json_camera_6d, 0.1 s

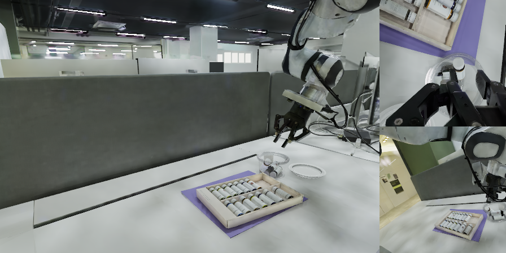R 342 60 831, -50 85 15, -63 -49 60, 26. Camera 404, -2 -97 -23
{"arm": {"position": [0.342, 0.060, 0.831], "rotation": [-0.587, -0.205, -0.783, -0.634, -0.485, 0.602], "gripper": 0.026}}

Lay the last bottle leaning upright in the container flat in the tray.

{"arm": {"position": [0.338, 0.082, 0.852], "rotation": [-0.388, -0.164, -0.907, -0.731, -0.544, 0.411], "gripper": 0.027}}
